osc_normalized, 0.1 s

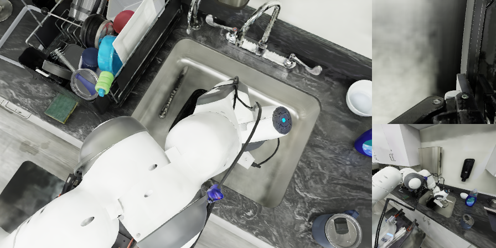R 577 -176 -93, 0 40 -92, 2 92 40, 11. Camera 255 -222 943, 26 15 -95, 48 -88 0

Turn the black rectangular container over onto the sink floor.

[0.000, 0.000, 0.000, 0.000, 0.000, 0.000, 1.00]
